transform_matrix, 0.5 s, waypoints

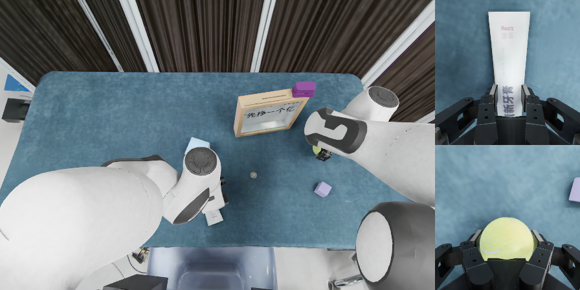R 578 -357 55, 1 1 -100, -91 41 0, 63. L 382 43 34, 0 1 -100, -43 90 1, 30. Camera 222 -7 835, 39 3 -92, 10 -99 1
right matrix: -0.408 -0.913 0.007 0.578 -0.913 0.408 0.009 -0.357 -0.011 -0.002 -1.000 0.055; gripper: 0.063
left matrix: -0.903 -0.429 0.000 0.382 -0.429 0.903 0.010 0.043 -0.004 0.009 -1.000 0.034; gripper: 0.030

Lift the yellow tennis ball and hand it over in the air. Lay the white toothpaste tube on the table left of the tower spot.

right matrix: 0.333 -0.943 -0.023 0.505 -0.871 -0.317 0.376 -0.195 -0.362 -0.105 -0.926 0.138; gripper: 0.024
left matrix: -0.903 -0.429 -0.002 0.327 -0.429 0.903 0.006 0.247 -0.001 0.006 -1.000 0.074; gripper: 0.000
